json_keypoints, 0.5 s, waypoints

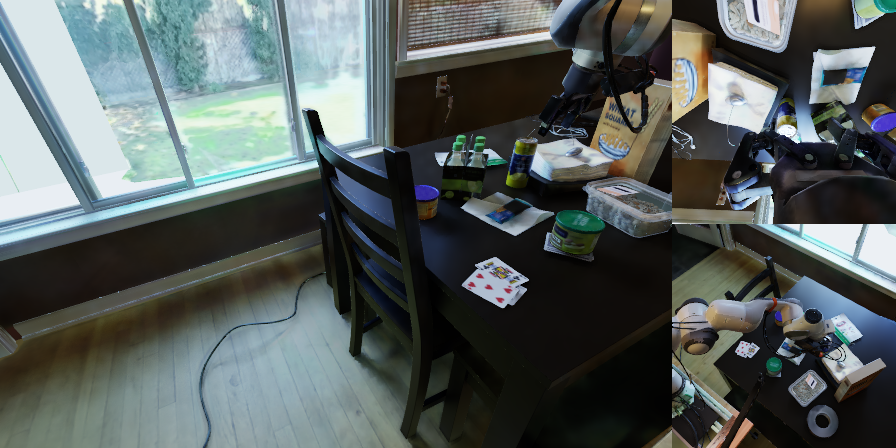R 616 -456 193, 27 -2 -96, -2 100 -3, 88. Camera 103 396 492, 77 -33 -55, -44 -90 -7
{"arm": {"points": [583.4, -453.3, 308.9, 616.5, -509.8, 194.7, 614.6, -401.8, 191.9]}}

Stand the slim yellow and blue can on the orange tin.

{"arm": {"points": [628.9, -479.3, 294.6, 664.8, -529.2, 179.7, 664.4, -427.8, 180.3]}}
